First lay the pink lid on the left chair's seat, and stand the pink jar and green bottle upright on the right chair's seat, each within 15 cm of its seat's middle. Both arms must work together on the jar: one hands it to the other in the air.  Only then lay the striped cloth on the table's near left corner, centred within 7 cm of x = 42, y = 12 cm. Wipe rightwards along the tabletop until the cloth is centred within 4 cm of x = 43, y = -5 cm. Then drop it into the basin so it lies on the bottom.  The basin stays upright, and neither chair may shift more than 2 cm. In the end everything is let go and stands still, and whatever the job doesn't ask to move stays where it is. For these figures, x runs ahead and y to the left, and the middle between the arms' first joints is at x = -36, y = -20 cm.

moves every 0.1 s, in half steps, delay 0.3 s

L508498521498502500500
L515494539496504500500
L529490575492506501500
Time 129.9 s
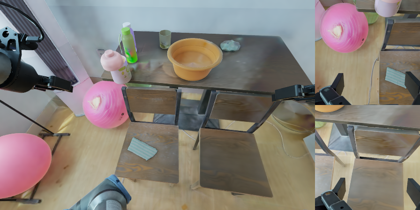C554 R594587316502587549600500495087 L414586331502587549600502493087

L534488591490506501500
L544486610486508501494
L544484614486508501494
L546484619486510501491
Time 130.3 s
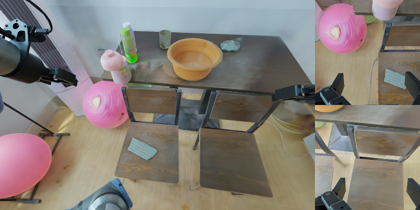C554 R594587316502587549600500495087 L418585339503589546599502490087

L546486617486510501500
L546486617486510501494
L548484617486510503500
L544486612488508503495
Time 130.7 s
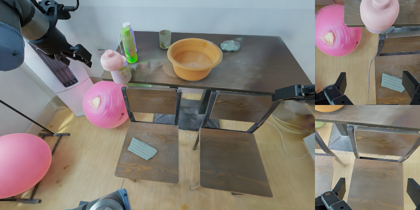C554 R594587316502587549600500495087 L426582360505592538599501484079

L541488606488508501500
L533492583490506499500
L525492562492506499500
L513496531
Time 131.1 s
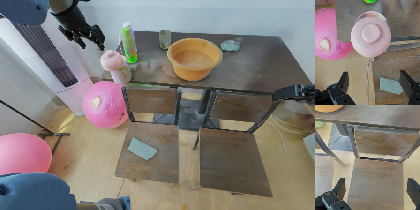C554 R594587316502587549600500495087 L434579381505595530598501479074

L505498512
hold
hold
hold
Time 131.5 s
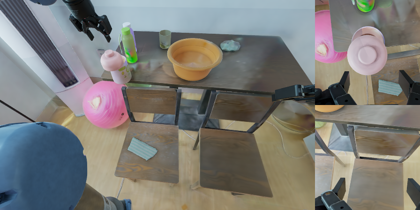C554 R594587316502587549600500495087 L438578392507597525597500476073

L501516508
L499532514
L498556526
L495568532
L497566530
L500556524
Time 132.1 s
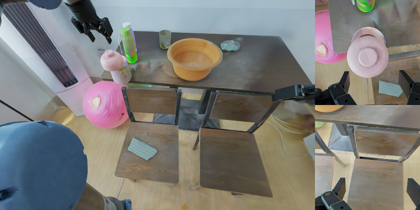C554 R594587316502587549600500495087 L438580393507597525597500475073

L501544516
L501540514
L501534510
L503534510
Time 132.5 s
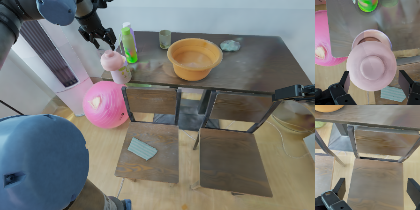C554 R594587316502587549600500495087 L437592398507597525597500475073

L501522506500500500460
L502512502500500500460
L500502500500500500460
L500500500500500500460
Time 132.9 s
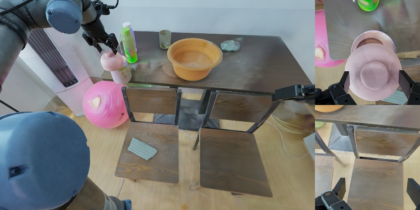C554 R594587316502587549600500495087 L437598400507597525597500475072

L500500500500500500460
L500500500500500500460
L500486498500500500460
L501474494
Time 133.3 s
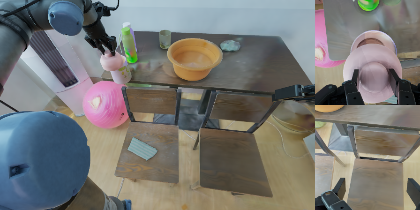C554 R594587316502587549600500495087 L437599400507597525597500475046

L499454490
L499444488
L499448490
L499460492
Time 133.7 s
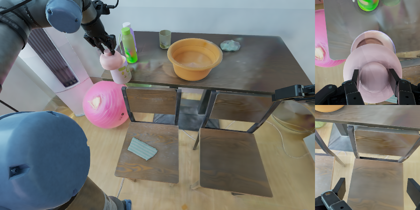C554 R594587316502587549600500495087 L437597400507597525597500475046

L498480496
L498490498
hold
hold
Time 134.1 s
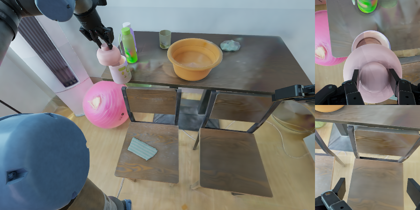C554 R594587316502587549600500495087 L437589398507597525597500475046

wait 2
L508508481
L518516459
L535532425
L545542406
L554558390
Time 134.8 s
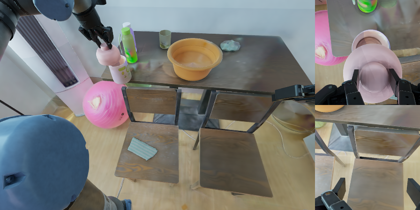C554 R594587316502587549600500495087 L438589396507597525597500475046

L558562393
L563574399
L565582405
L565594419
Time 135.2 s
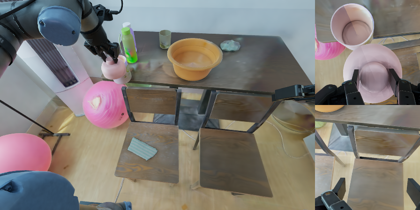C554 R594587316502587549600500495087 L444595381507597525597500475046

L567598428
L569608444
L571612452
L569620468
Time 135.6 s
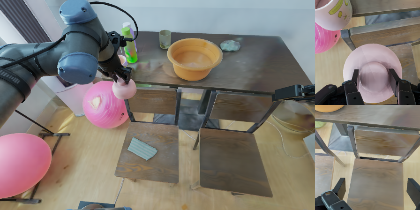C554 R594587316502587549600500495087 L457612362507597525597500475046

L566624476
L566626484
L566626484
L568626486
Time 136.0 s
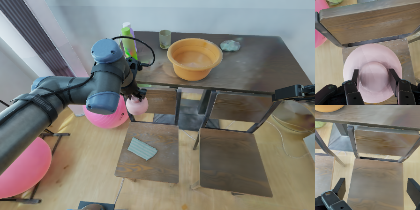C554 R594587316502587549600500495087 L470633354507596526597500475046

L566626486
L561628487
L555632487
L547636490
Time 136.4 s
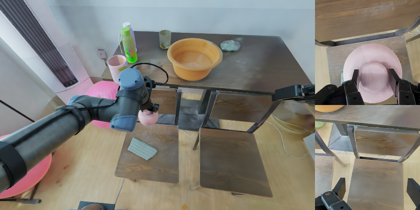C554 R594587316502587549600500495087 L482656351507596526597500475046

L539638491
L523638494
L512638495
L502616496
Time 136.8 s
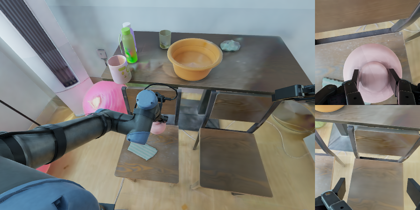C554 R594587316502587549600500495087 L492679350507596526597500475046

L502594496
L500564498
L500552498
L500538498
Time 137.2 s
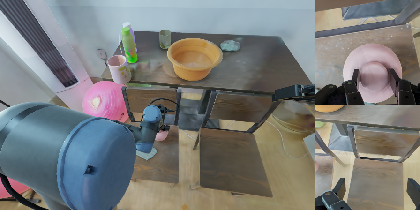C554 R594587316502587549600500495087 L494702349507596526597500475046

L500536498
L500522498500500502524
L500510500500500502524
L500502500500500500524
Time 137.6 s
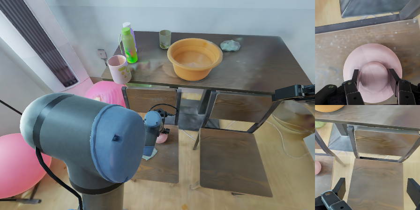C554 R594587316502587549600500495087 L494711349507596526597500475046

L500502500498500500518
L500502500498500500506
hold
hold
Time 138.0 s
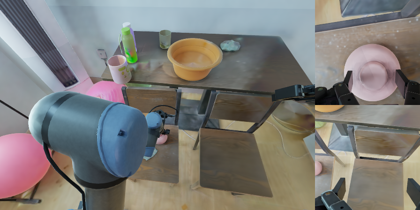C554 R594587316502587549600500495087 L494713349506596526597500475067

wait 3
L500478500
L500456500
L496412502
L492388501
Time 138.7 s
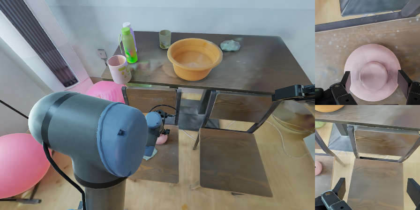C554 R594587316502587549600500495087 L494713349506597525597500475070

L478366504504504498500
L465364507508508497500
L453364508510510495494
L449366508510510495494
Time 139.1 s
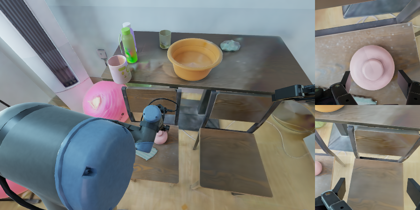C554 R594587316502587549600500495087 L493698349506597525597500475070

L445368507508510497492
L443368507508512497500
L445366509508512497495
L445364509510512495500
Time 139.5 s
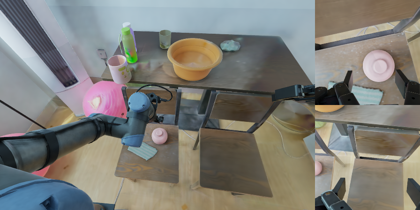C554 R594587316502587549600500495087 L485673350510595530595499469064

R486504503502486502500 L445366511510510497494
R472508504502472502500 L443368513510510497500
R449514506504452504489 L440372525510512497494
R435516506505440507489 L437376533510512495500
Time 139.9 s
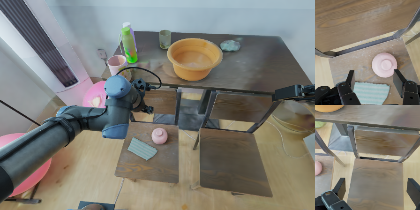C554 R593587316502587549600501496087 L475649352515593534593499462059

R425520509505430508482 L431386550510514495494
R421520509505426507492 L426392560512514495500
R421522509505424507486 L423408577513516493494
R421520507507424507493 L420420585515518493500
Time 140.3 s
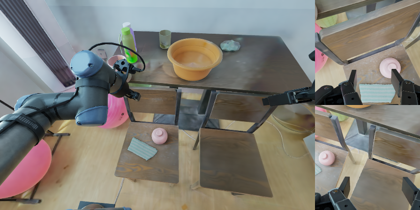C554 R584589317484586549596504526076 L464626357520590539589500455053

R423522507507426509486 L421440599513520493494
R421520507507426509492 L420450607515520493500
R423520507505426508485 L423466616513518491495
R423518507505424507492 L425474618513516491500
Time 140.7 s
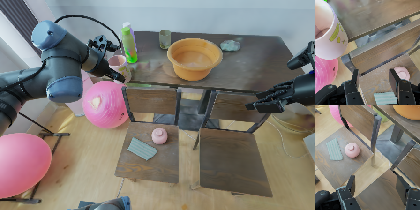C554 R569593318459583538573506568061 L450609371528586543584500446046

R425518507505428507486 L429482616511516493500
R427516506507430507493 L430484612510516495500
R441514505505446507490 L444488587508514495500
R455510504504456504500 L458492567506510497500
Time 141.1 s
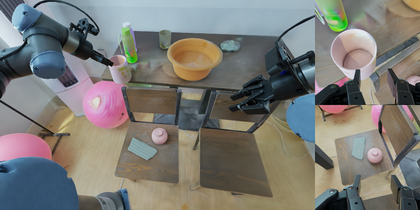C554 R555597320441579516533505594046 L436603392537580547577501437041

R478506502502478502500 L479496532
R490500501502490502500 L491498515
hold
hold
